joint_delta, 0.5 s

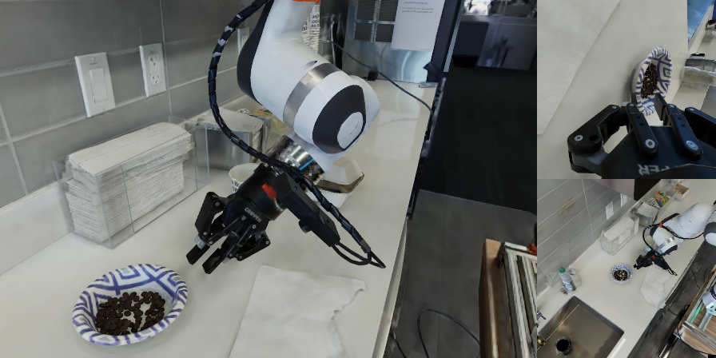R joints 32 19 -30 -142 113 134 -60, 511 114 73, 45 60 -66, 40 53 75, 31. Camera 237 459 435, 39 -80 -46, -89 -45 2

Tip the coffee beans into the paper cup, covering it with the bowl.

R494581527556548475485501
